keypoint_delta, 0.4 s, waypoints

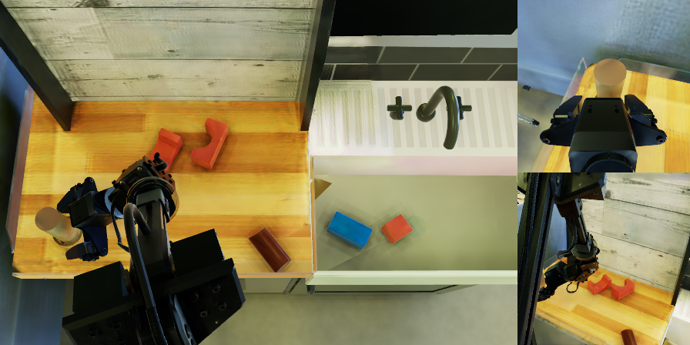R -230 689 137, -75 63 -22, -27 1 96, 51. Camera 817, 1 95 30, 100 -1 0

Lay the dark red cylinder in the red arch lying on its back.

R544451485503528538534526552
